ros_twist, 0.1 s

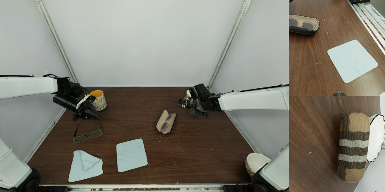R 401 -309 94, 67 -26 -70, 63 -31 71, 71. L 254 212 172, -21 -85 -48, -97 24 1, 0. Camera -87 6 580, 77 0 -63, -1 -100 0

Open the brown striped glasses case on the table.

right_twist: {linear: {x: 0.005, y: -0.002, z: 0.003}, angular: {x: 0.00, y: 0.00, z: 0.00}}
right_gripper: {position: 0.072}
left_twist: {linear: {x: 0.000, y: 0.000, z: 0.000}, angular: {x: 0.00, y: 0.00, z: 0.00}}
left_gripper: {position: 0.000}
